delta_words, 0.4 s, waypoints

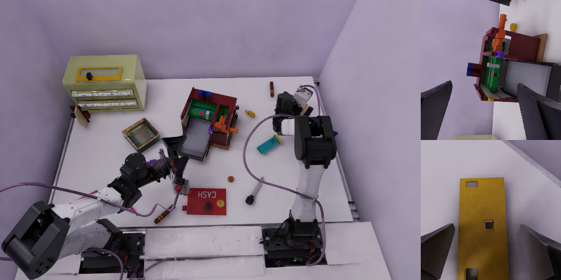R 386 926 698, 62 38 69, 75 -1 -67, 86. L -74 768 419, 86 10 49, 6 95 -30, 86. Camera 958, 1 86 51, 100 -1 0

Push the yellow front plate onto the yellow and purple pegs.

R right 2 down 9 away 9 ccw 1 tipleft 1 close 1 L open 1
